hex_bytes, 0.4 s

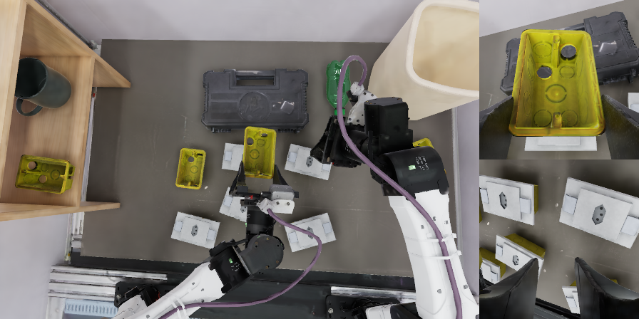R 150 661 94, -38 86 35, 91 42 -5, 35. L 4 643 54, 6 11 99, 97 24 -9, 75. Camera 861, -6 99 11, 100 6 0

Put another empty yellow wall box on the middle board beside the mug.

7E49B17EF7918687069C884C55680CA3A7BB7489CC
